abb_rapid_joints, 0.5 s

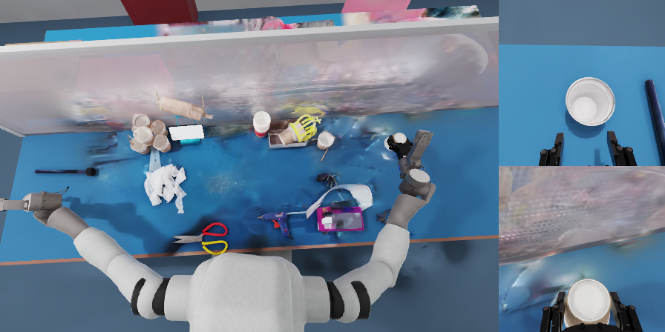R joints 10 44 16 -69 26 31 17, 550 -623 115, 85 -18 -50, -21 -98 0, 56. L joints -14 44 -42 -59 -60 39 53, 265 871 98, 9 71 -70, 99 0 14, 54. Camera 137 -17 1119, 28 2 -96, 1 -100 -2
T_ROB_R: MoveAbsJ [10.4,43.7,16.3,-69.3,25.6,31.4,17.0], vmax, fine, tool0;
T_ROB_R: g_MoveTo 56.2;
T_ROB_L: MoveAbsJ [-14.5,43.9,-42.2,-58.6,-60.0,39.1,52.8], vmax, fine, tool0;
T_ROB_L: g_MoveTo 54.3;

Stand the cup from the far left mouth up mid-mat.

T_ROB_R: g_MoveTo 15.5;
T_ROB_L: MoveAbsJ [-9.9,46.1,-48.8,-60.2,-60.7,42.5,48.9], vmax, fine, tool0;
T_ROB_L: g_MoveTo 55.2;
